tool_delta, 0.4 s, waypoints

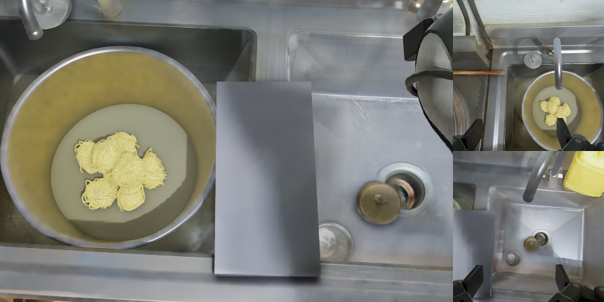R 262 620 368, 1 97 25, 100 -2 3, 89. L -359 565 399, 1 89 46, 100 2 -6, 90. Camera 950, 0 92 38, 100 0 0

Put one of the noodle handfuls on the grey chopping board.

R471347580502483498500
